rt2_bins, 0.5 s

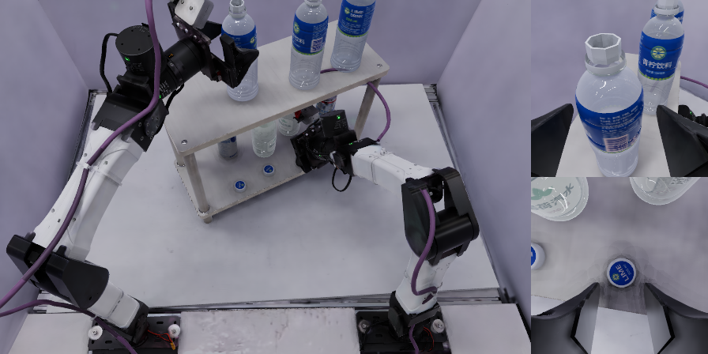R 426 -109 90, 59 44 -68, 59 -81 -1, 44. L 405 55 489, 69 -71 10, -71 -70 -4, 84. Camera -169 14 942, 53 -1 -85, -2 -100 0

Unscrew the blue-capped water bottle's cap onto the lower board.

0 128 128 128 128 128 128 126 129 128 123 130 131 128 10
